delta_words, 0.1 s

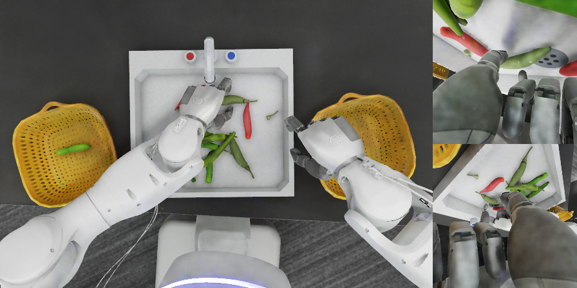R 157 691 -4, -20 98 6, 13 8 -99, 36, tips -48 -72 198, -45 -114 196, -24 -75 101, -4 -76 95, 16 -83 86. L 23 831 95, 38 91 16, -13 -12 99, 36, tips -47 71 200, -45 114 199, -21 73 101, -1 75 98, 17 80 87. Camera 856, -1 100 -2, 100 1 0

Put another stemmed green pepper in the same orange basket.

R right 0 tipaway 0 open 2t500499500i500501500 L right 1 down 3 near 1 tipaway 0 open 2t500500500i500500500
